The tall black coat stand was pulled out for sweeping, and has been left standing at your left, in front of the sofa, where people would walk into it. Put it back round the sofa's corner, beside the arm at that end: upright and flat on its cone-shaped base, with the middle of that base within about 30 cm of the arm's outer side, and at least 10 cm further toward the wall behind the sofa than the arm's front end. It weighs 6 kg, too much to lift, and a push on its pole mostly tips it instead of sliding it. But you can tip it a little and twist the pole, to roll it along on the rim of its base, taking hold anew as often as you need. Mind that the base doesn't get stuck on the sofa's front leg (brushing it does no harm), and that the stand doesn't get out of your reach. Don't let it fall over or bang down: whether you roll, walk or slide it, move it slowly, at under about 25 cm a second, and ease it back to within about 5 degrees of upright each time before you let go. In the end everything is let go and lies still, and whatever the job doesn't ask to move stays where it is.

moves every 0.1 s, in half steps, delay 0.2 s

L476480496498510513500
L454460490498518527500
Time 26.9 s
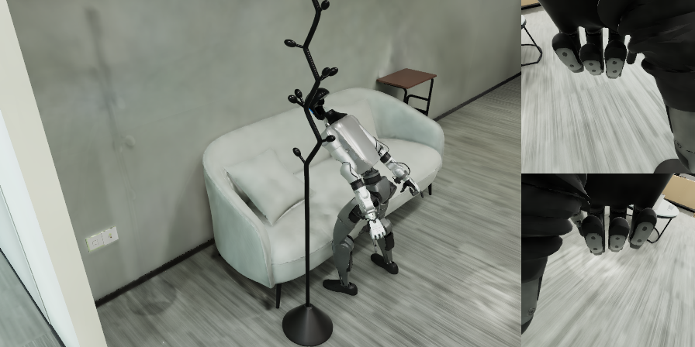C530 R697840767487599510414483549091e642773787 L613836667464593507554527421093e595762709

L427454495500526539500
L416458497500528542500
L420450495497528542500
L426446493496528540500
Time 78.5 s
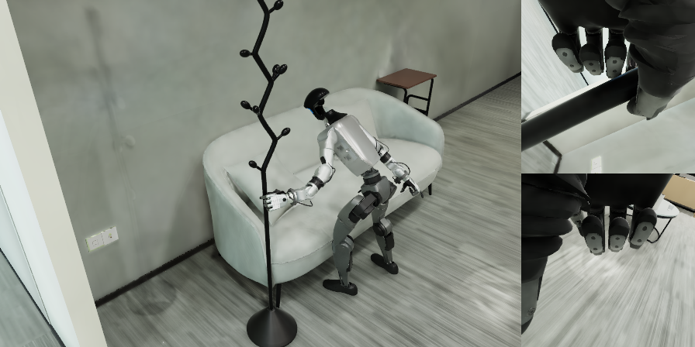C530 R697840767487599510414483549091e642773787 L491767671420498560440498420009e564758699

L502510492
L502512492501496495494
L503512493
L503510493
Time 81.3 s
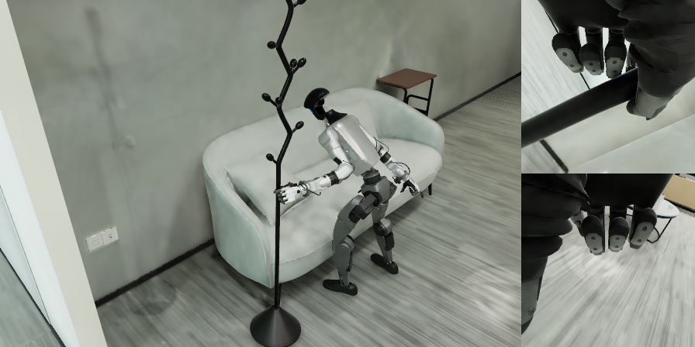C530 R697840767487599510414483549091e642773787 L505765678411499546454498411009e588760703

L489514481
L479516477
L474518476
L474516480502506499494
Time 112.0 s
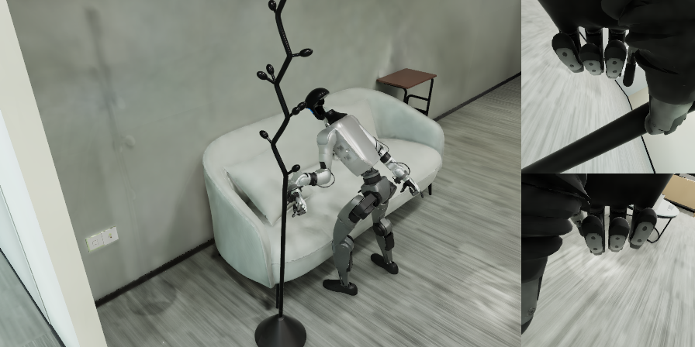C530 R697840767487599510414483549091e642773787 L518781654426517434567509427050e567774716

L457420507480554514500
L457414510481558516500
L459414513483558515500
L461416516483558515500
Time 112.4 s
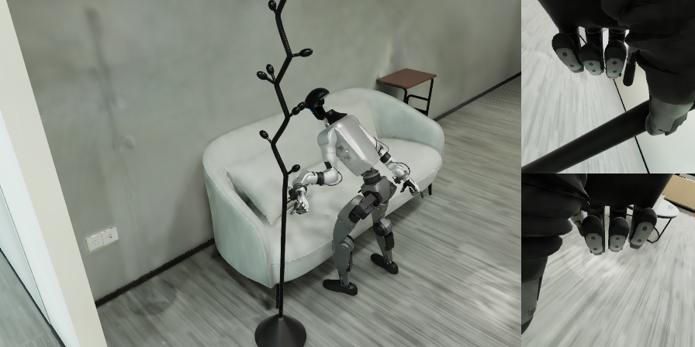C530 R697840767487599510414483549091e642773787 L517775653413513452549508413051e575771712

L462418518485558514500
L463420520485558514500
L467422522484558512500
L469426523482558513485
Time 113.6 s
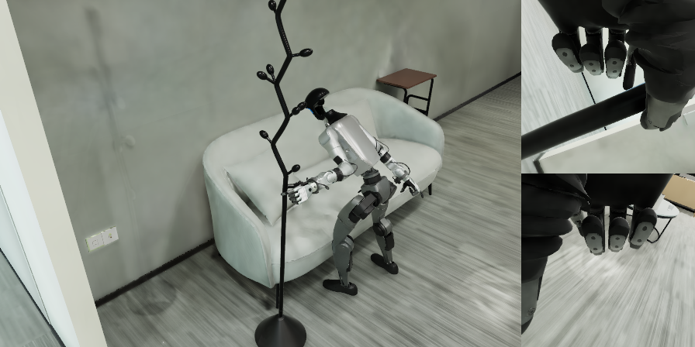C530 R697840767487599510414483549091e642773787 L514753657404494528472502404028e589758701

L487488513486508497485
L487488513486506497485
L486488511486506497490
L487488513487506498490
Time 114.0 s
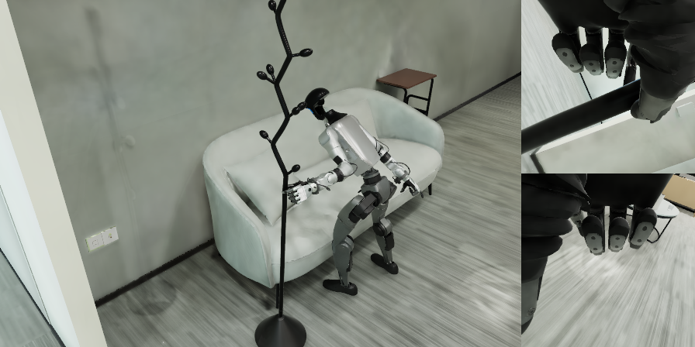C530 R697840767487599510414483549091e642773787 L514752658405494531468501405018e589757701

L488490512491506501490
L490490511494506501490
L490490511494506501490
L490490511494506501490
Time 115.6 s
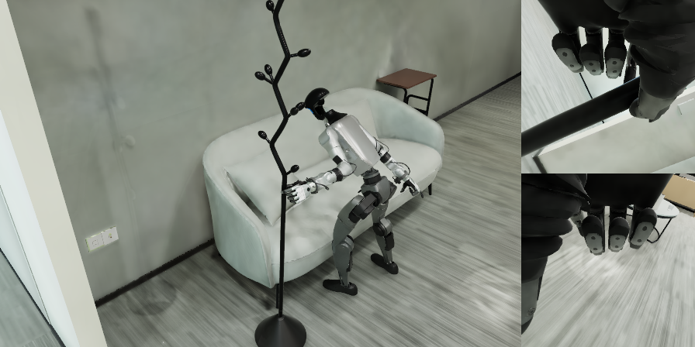C530 R697840767487599510414483549091e642773787 L512752657405497532468500405017e587756699

L476478452493498504490
L476480452492498502490
L477480453490498503490
L472476468490494503490
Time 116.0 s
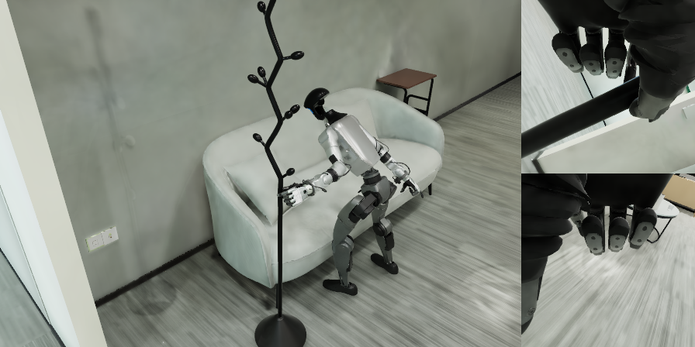C530 R697840767487599510414483549091e642773787 L508751649405497531469501405016e579754696

L471478483490490503490
L469482502490482503490
L465482516490476503490
L455480534491470501490
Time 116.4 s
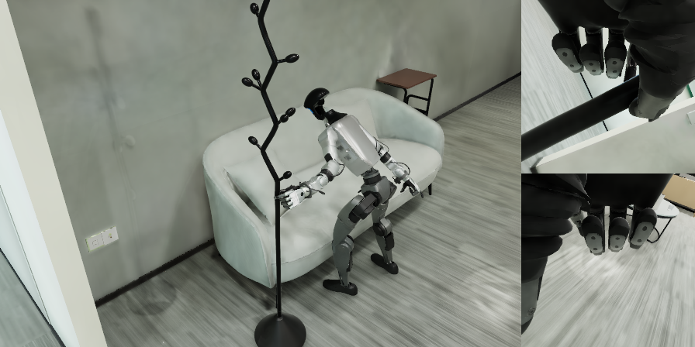C530 R697840767487599510414483549091e642773787 L504750643404497526473500404016e572751694

L448480541491466501490
L447480544491464501490
L448484545493464500492
L450484542494462501492
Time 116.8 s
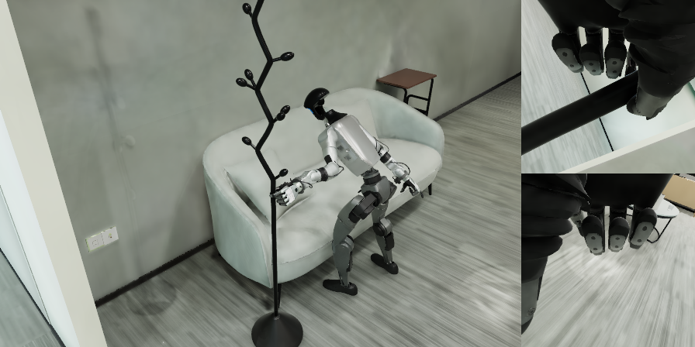C530 R697840767487599510414483549091e642773787 L497750647400498507493500400011e570755696

L445484545493464500492
L445486545493470500492
L452486540493474500492
L460484534493480500492
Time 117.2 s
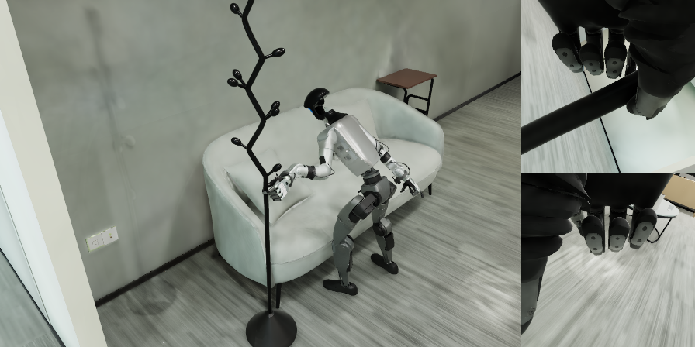C530 R697840767487599510414483549091e642773787 L490750652402499481519499402011e561758700

L464484529493486500492
L466484525494490501492
L469482523492492502492
L471484522492494502492
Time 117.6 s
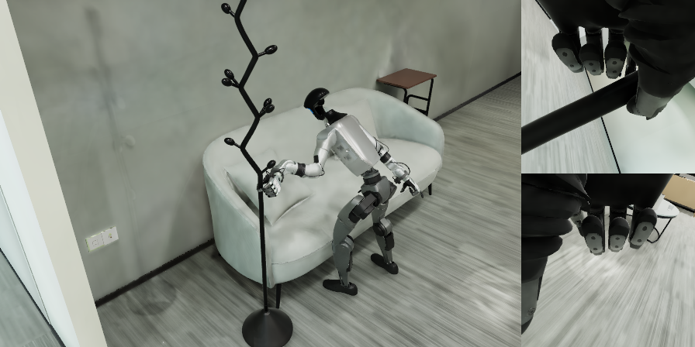C530 R697840767487599510414483549091e642773787 L485750655406500467533498406011e552758704

L475484520492500502492
L475482520492500502492
L473482521492498502492
L473484521494496501492
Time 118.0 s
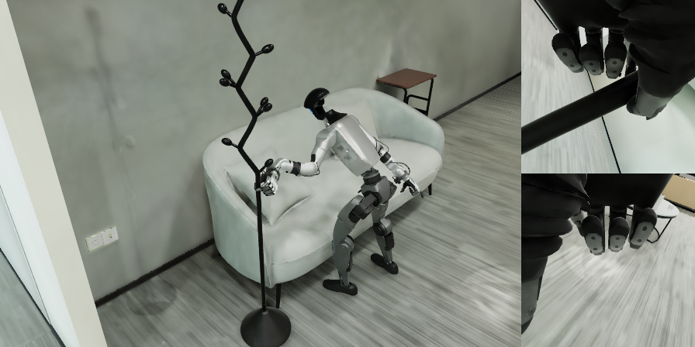C530 R697840767487599510414483549091e642773787 L482750656408500460540498408011e547757707

L477484516492500502492
L480482514492506502492
L482482513492508502492
L483484515492508502492
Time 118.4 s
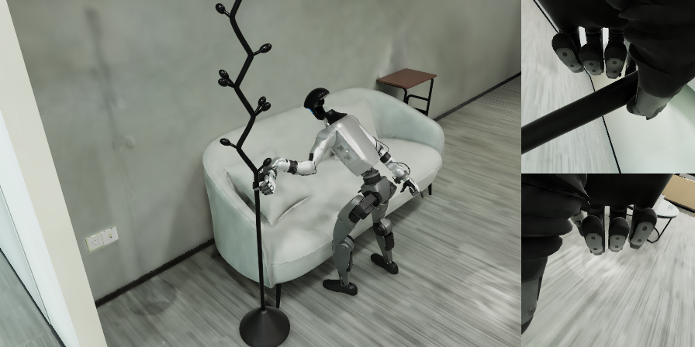C530 R697840767487599510414483549091e642773787 L481750657410501455544498410011e544757709

L483484515492508502492
L483482515492508502492
L483484515494508501492
L483482515493508504492
L483482515493508504492
L483484515494508501492
L483482515492508502492
L483482515492508502492
L483482515493508504492
L485482509495510503492
L488482503495510503492
L500484519493510504492
L508486540492508502492
L514486555493508504492
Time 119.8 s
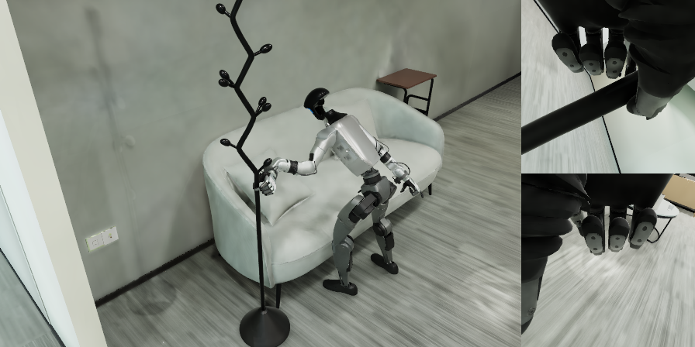C530 R697840767487599510414483549091e642773787 L482750656410500456544498410011e545757708

L517492555496508500492
L517492555497508502492
L517488555497508502492
L516488554498504504492
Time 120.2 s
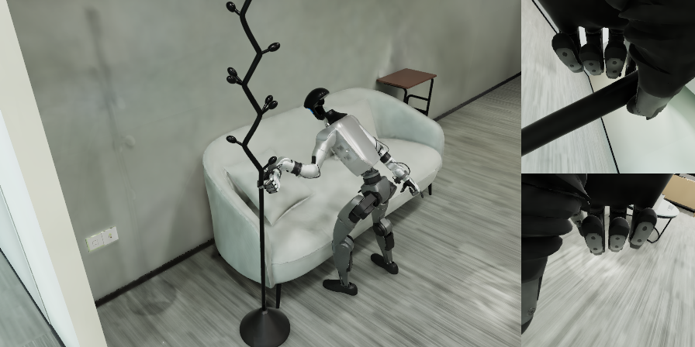C530 R697840767487599510414483549091e642773787 L486751663410500457543496410011e549762709

L515486549496502505492
L519484543496500505492
L525480538493498504492
L531476540493498504492
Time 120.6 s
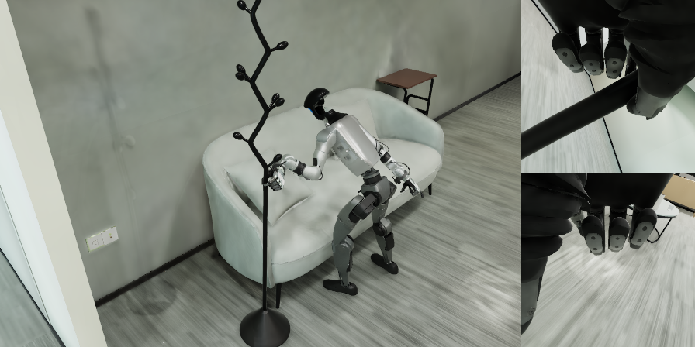C530 R697840767487599510414483549091e642773787 L491752670410501457543497410011e552767712

L534476545493498504492e502522534
L533478548496500505492e501524537
L532476549494502506492
L519476547494508506492
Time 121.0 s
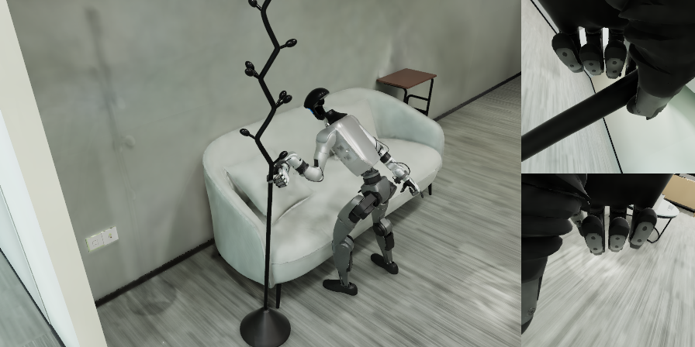C530 R697840767487599510414483549091e642773787 L497751675411501455545496411011e555770715

L507478547494514506492
L487478545495524508492
L470480544496534509492
L454480548496544509492
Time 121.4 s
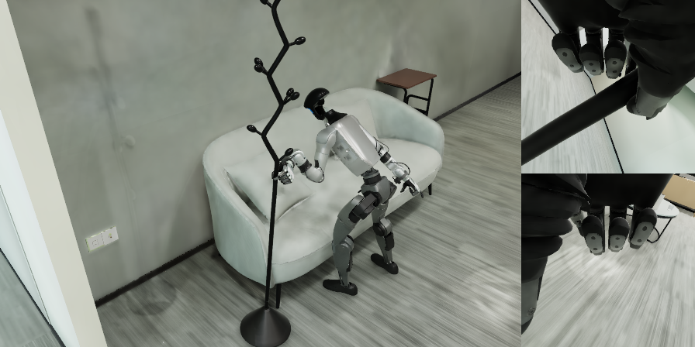C530 R697840767487599510414483549091e642773787 L502751680410503457543495410011e557773719

L447480555499552510492
L442478563500556512492
L440478567501560513492
L439478569501560513492
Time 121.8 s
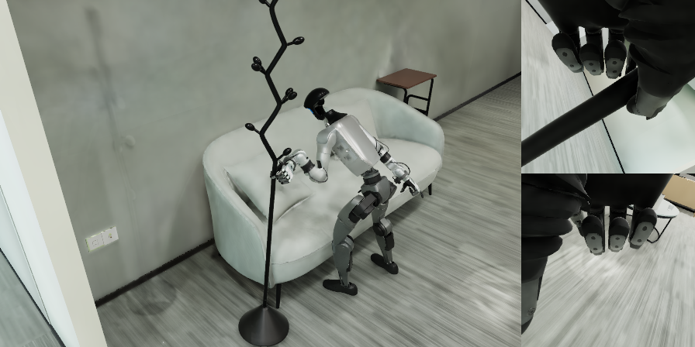C530 R697840767487599510414483549091e642773787 L498751684403504476524494403010e561772714

L439478569503560512492
L442480570504560511492
L443480572504562511492
L443478576504564511492
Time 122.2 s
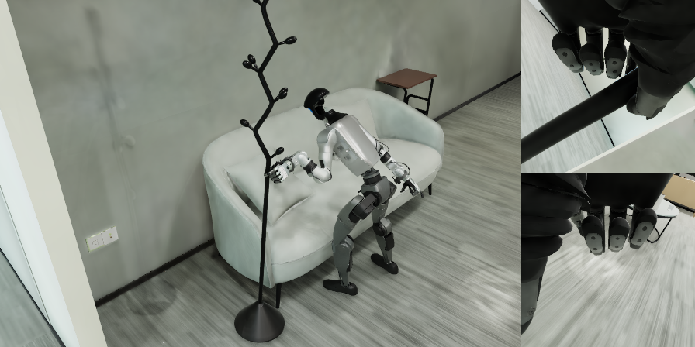C530 R697840767487599510414483549091e642773787 L492751691400504502498494400010e565769709

L443478581505566513492
L446480581507564512492
L447480583507566512492
L448480585506566510492
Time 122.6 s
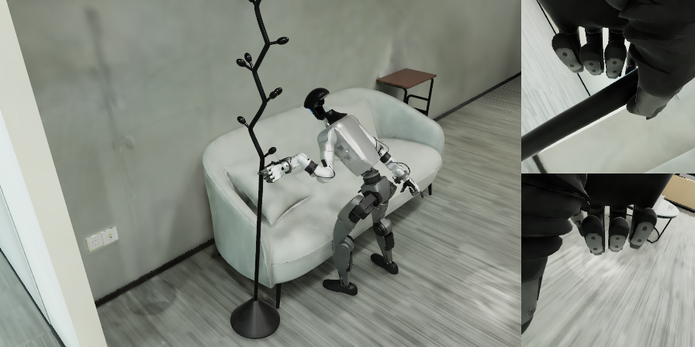C530 R697840767487599510414483549091e642773787 L486751695403504524476494403010e567765704

L452480587506568510492
L453480589508568509492
L456480590508570509492
L459480590508570509492
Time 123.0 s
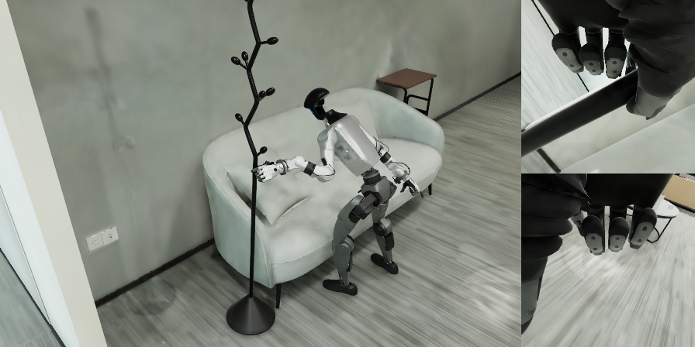C530 R697840767487599510414483549091e642773787 L480751701412503548452495412010e566761701

L461480594508570509492
L467480590507566508492
L474480581509560507492
L476480568508550509492
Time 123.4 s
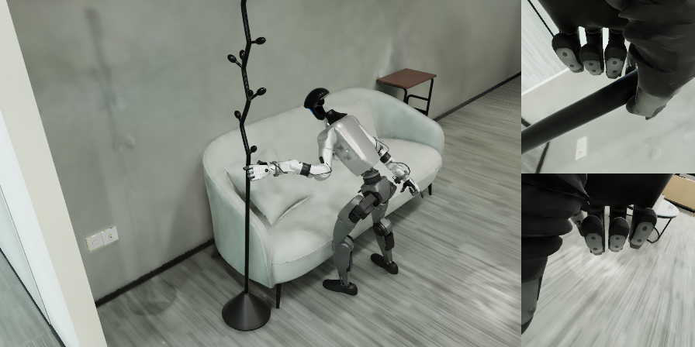C530 R697840767487599510414483549091e642773787 L473751708430503572428496430010e560758700

L476482557509544507492
L474484542509536507492
L473484528507530508492
L471484518508524509492
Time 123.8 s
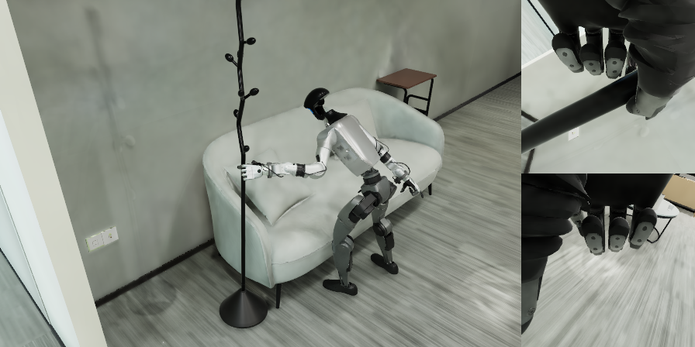C530 R697840767487599510414483549091e642773787 L469751710440502580420497440010e555756701

L472486515505522509492
L483486522503520510492
L485486521502518508492
L485486521501516509492
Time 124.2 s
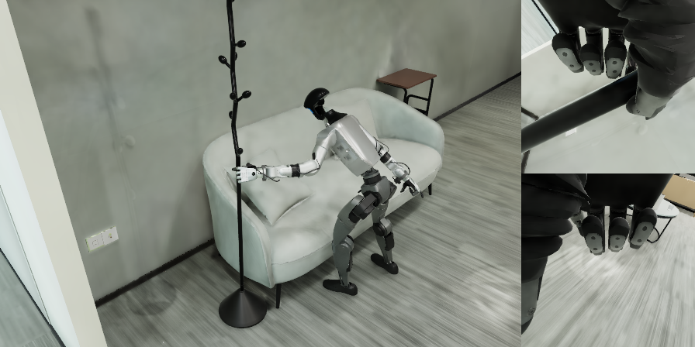C530 R697840767487599510414483549091e642773787 L464751707443500582418499443010e547753704

L483484522501518509492
L487486522500516507492
L489486516500510507492
L490486515499504505492
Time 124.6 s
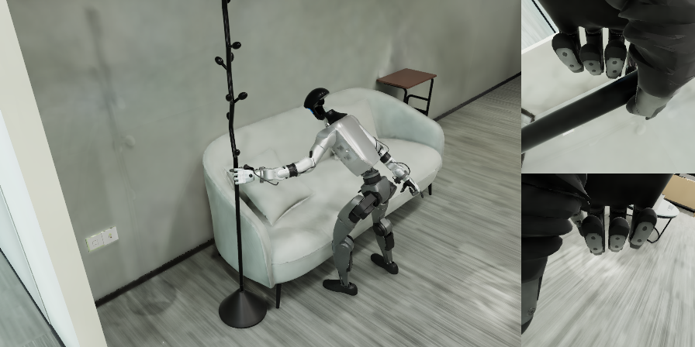C530 R697840767487599510414483549091e642773787 L461752705446498584416498446010e542751707

L490486511499500505492
L488486507499498505492
L488486507
L489486509
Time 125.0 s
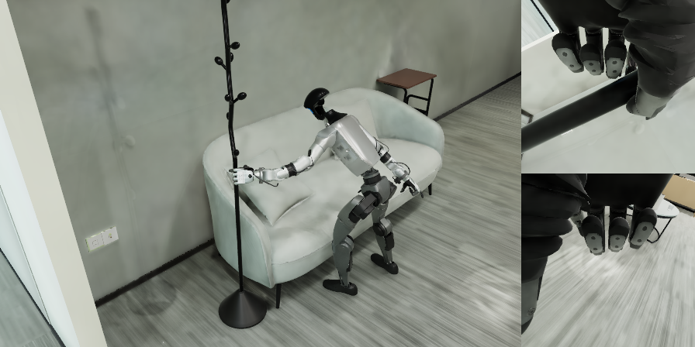C530 R697840767487599510414483549091e642773787 L461752705446498584416498446010e541750708

L492486510
L492486510
L492486510
L492486510
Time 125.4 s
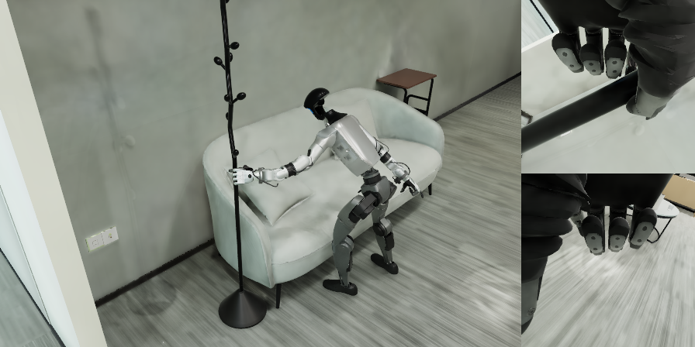C530 R697840767487599510414483549091e642773787 L461752704446498584416497446010e540749708

L492486510
L490486511
L490486511
L493486511
L493486511
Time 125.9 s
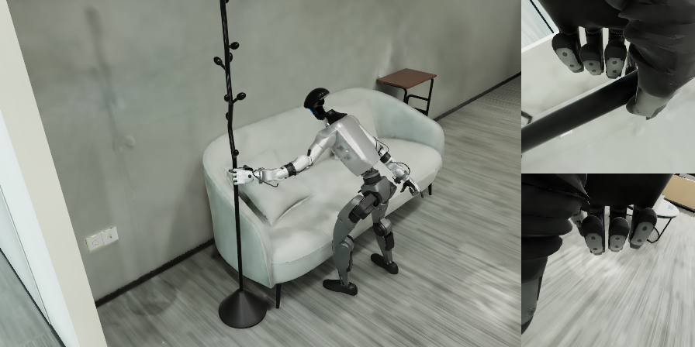C530 R697840767487599510414483549091e642773787 L460752704445498584416497445010e540749708

L493486511
L493486511
L493486511
L504486511499500503540
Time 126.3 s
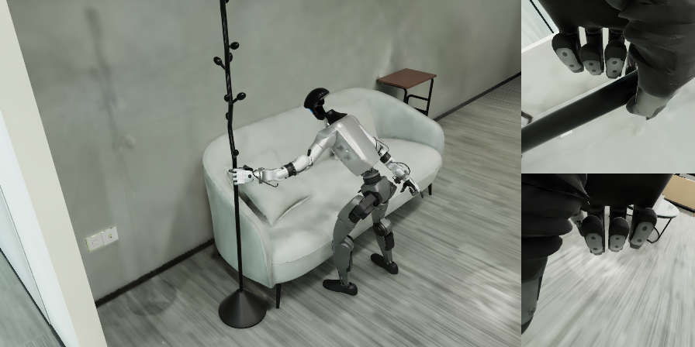C530 R697840767487599510414483549091e642773787 L460752704445498584416497445010e540750708

L518486510499500503540
L523482503499504505540
L521482508500512507534
L530486484499510505525
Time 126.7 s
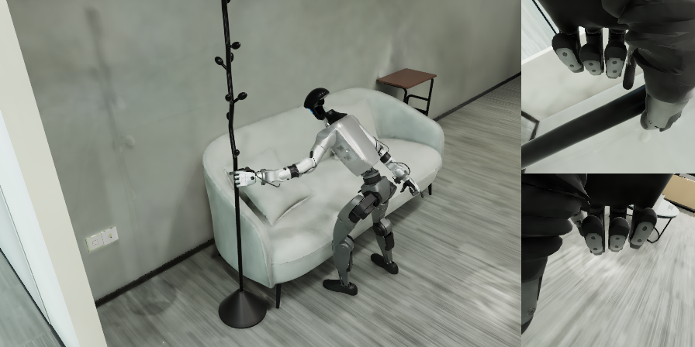C530 R697840767487599510414483549091e642773787 L463753701441499581419499441046e544752705

L543496470498508504509
L533494480500508504500
L531496486500510504500
L531496486500510504500
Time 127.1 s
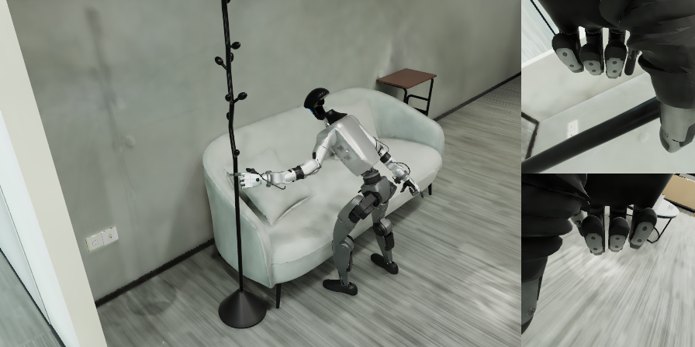C530 R697840767487599510414483549091e642773787 L469753695442498581419498442074e549752702

L535500484498508504500
L529498490498508504500
L517494501498510504500
L514496503499510503500
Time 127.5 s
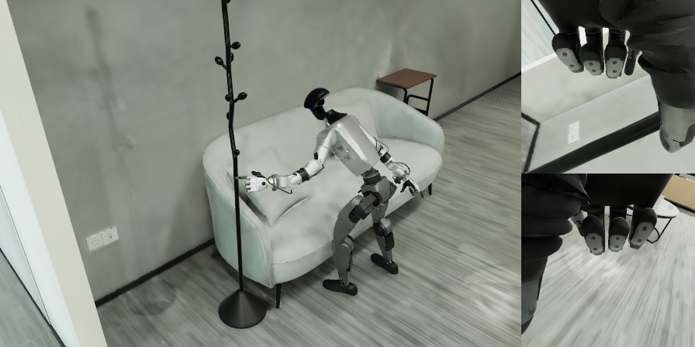C530 R697840767487599510414483549091e642773787 L475753689442497581419497442074e552752700

L512498504498508501500
L510496505497508502500
L510498508497508502500
L508498509497510502500
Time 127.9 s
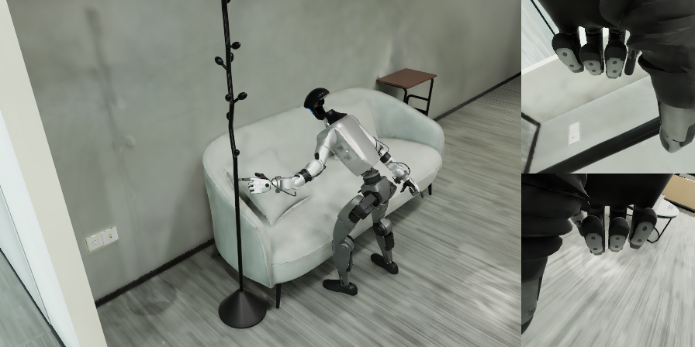C530 R697840767487599510414483549091e642773787 L479753686442496581419497442074e553752700

L510496508497510502500
L509498507498508501500
L503494512497510502500
L498498515498508501500
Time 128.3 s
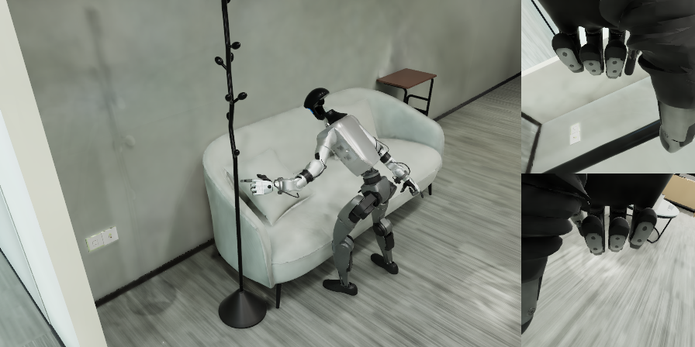C530 R697840767487599510414483549091e642773787 L481754684442496581419497442074e553752699

L497498518498508501500
L496496521497510502500
L495496519496508500500
L495496519496508500500
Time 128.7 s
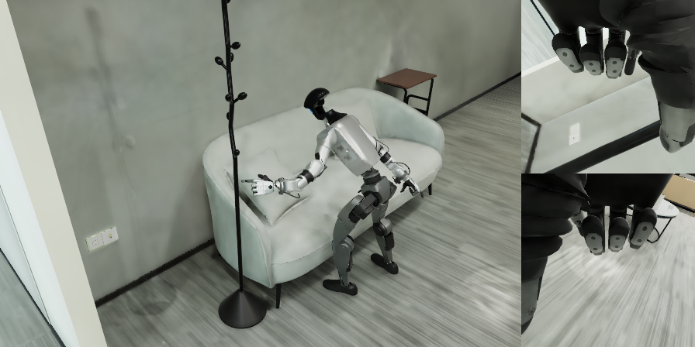C530 R697840767487599510414483549091e642773787 L482754684442495581419497442074e554752699

L494496517496508500500
L496500509
L499504503
hold
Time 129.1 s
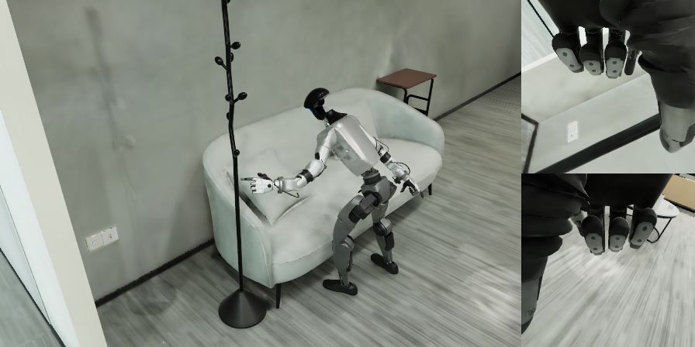C530 R697840767487599510414483549091e642773787 L481753686445496583417496445074e553752699

hold
hold
hold
hold
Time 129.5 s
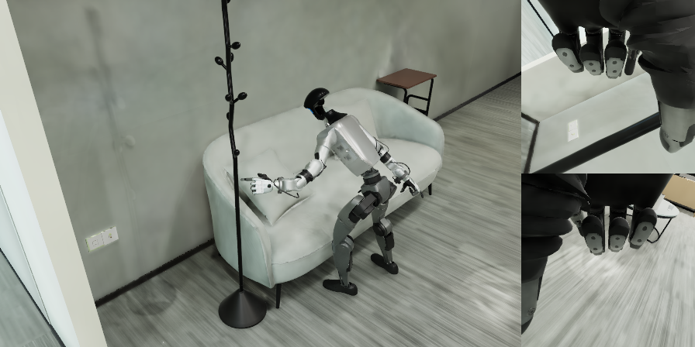C530 R697840767487599510414483549091e642773787 L481753686445497584417496445074e553751699

hold
hold
hold
hold
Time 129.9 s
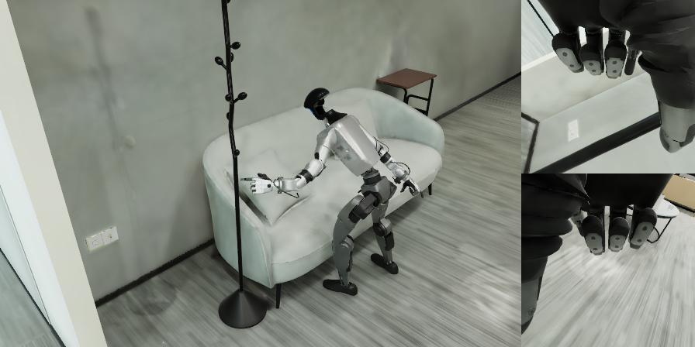C530 R697840767487599510414483549091e642773787 L481753686445497584416496445074e553751700

hold
hold
hold
hold
